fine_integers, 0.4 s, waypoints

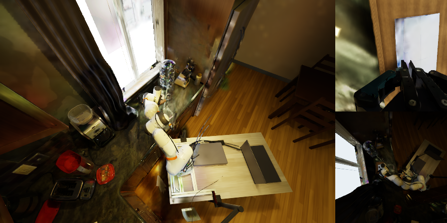R 747 177 19, 19 12 -97, 84 50 23, 9. Camera -197 116 1267, 54 -5 -84, -9 -100 0
74675,17672,1940,14875,26247,3058,875

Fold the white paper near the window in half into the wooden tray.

74654,17667,2584,14890,26204,3059,3403
